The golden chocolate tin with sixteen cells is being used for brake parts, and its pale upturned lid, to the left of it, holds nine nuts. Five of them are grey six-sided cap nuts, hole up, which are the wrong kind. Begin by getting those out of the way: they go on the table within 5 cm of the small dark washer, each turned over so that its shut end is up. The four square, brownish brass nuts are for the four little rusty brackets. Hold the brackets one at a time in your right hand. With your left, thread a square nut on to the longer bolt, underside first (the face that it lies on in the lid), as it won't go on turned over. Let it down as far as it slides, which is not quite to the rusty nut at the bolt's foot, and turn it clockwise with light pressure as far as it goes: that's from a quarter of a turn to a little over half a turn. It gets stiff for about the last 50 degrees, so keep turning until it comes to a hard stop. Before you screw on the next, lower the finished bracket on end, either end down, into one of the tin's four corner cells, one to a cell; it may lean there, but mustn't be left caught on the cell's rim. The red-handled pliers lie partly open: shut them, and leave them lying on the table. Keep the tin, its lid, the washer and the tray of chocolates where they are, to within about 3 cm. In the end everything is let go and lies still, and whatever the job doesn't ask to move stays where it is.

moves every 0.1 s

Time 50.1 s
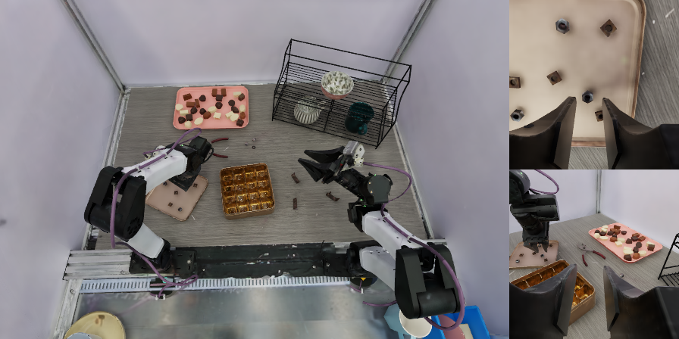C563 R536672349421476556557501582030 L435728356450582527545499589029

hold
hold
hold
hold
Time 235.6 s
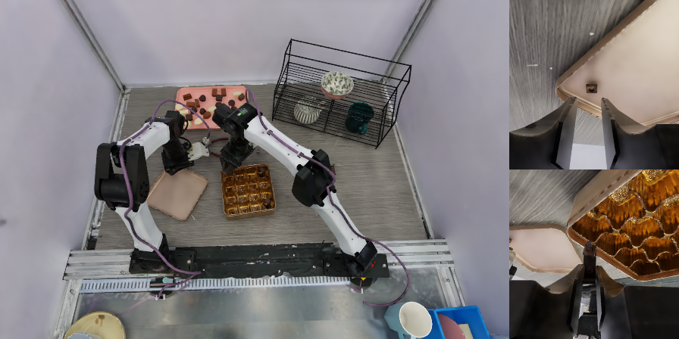C563 R477709358484599494578509438014 L424730366501600498526498403027

hold
hold
hold
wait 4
R501506500500499499490 L500504500
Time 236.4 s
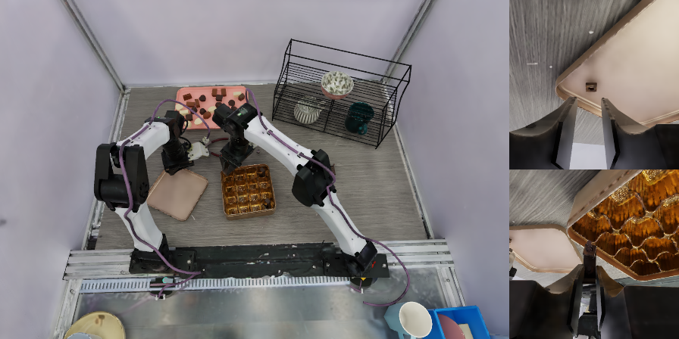C563 R477709358485599494578508438014 L424730366501600498526498403027

R500511499499499498490 L500509499499499500500
R500515500498499497490 L499512499
R498518501498499497490 L499514498
R497519500498498497490 L500515499
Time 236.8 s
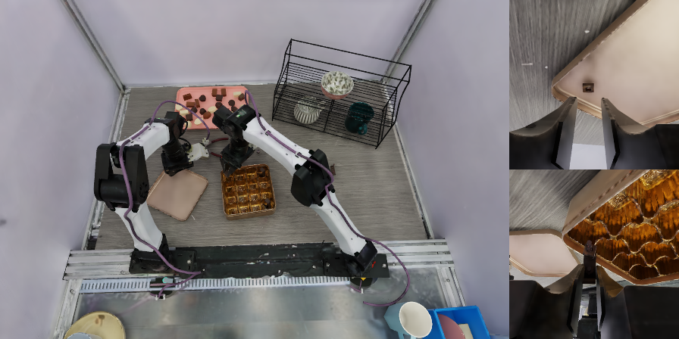C563 R477712358487599492578505437014 L424731365501600497526497404027

R495515498499498498490 L500516501
R495511498 L501514502
R495509499500498499490 L501513502
R496512501498498500490 L501512501
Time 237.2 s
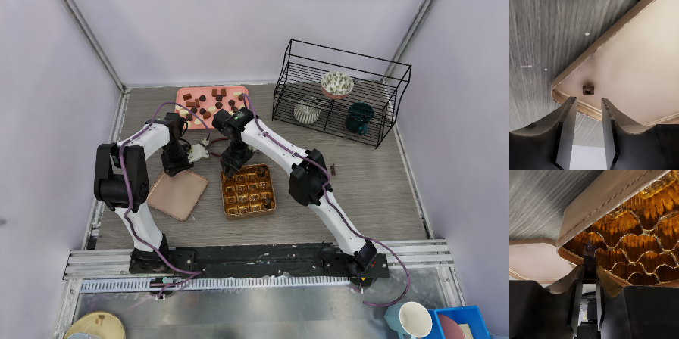C563 R478716358489599490578503437014 L424731366501600498526498404027

R497514501497498500490 L501512501
R497514502496498501490 L501512500
R497510500496498502490 L500510500
R497507502496498503490 L500507500
